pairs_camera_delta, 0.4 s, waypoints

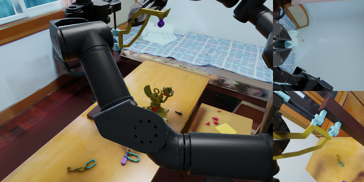R -14 -253 717, -66 72 -21, 75 66 -9, 15. L -83 -316 717, 28 -54 79, 96 18 -21, 18. Camera 760, 0 -79 -61

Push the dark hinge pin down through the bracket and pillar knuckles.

R: rotation rx=+0.0 ry=+0.1 rz=+0.1 grip=-15 | L: position x=-1 y=+37 z=+31 rotation rx=-1.4 ry=+0.2 rz=-0.3 grip=-3
